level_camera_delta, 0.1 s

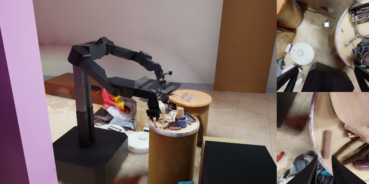R 119 814 1618, 11 95 28, 97 -16 16, 26. L 208 658 1962, 31 95 1, 3 0 -100, 99. Camera 869, 0 34 94, 100 0 0

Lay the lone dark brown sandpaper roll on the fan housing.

R505516497499500504505 L500500500500500500501
